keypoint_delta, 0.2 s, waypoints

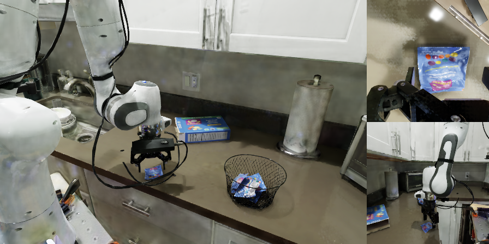R -119 570 715, 0 100 -1, -99 -1 -16, 88. Camera 596, 0 45 89, 100 0 0

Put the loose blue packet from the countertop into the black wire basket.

R502500500501499502501500502
